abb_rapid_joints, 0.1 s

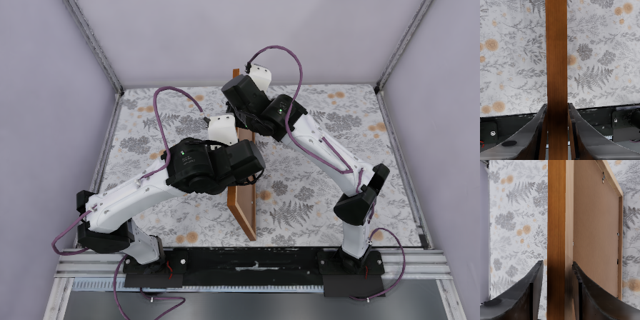R joints 52 109 126 -58 28 51, 340 51 327, 76 26 -60, 0 -92 -40, 30. L joints -72 88 112 -89 -38 -67, 167 51 330, 69 -12 -72, -1 -99 17, 20. Camera -158 19 959, 49 2 -87, 1 -100 -2
T_ROB_R: MoveAbsJ [51.6,109.5,126.1,-58.0,27.7,51.4], vmax, fine, tool0;
T_ROB_R: g_MoveTo 29.6;
T_ROB_L: MoveAbsJ [-72.3,88.3,112.5,-89.2,-38.4,-66.9], vmax, fine, tool0;
T_ROB_L: g_MoveTo 19.7;

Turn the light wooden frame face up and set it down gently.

T_ROB_R: MoveAbsJ [51.5,109.1,126.2,-58.1,27.5,51.6], vmax, fine, tool0;
T_ROB_R: g_MoveTo 19.0;
T_ROB_L: MoveAbsJ [-72.3,88.3,112.5,-89.2,-38.4,-67.1], vmax, fine, tool0;
T_ROB_L: g_MoveTo 0.0;
